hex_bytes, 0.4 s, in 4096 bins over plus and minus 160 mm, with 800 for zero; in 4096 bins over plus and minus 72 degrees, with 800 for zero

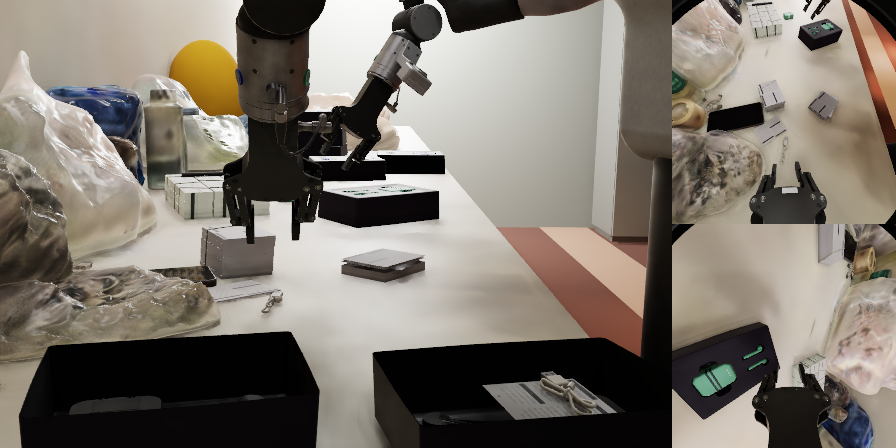R 3 119 1305, -52 82 -26, -79 -57 -23, 37. L -60 137 754, -5 85 53, 100 0 10, 35. Camera 228, 0 18 98, 100 0 0

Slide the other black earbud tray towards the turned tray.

4E363D5B98BC79564675780080080080080080080D
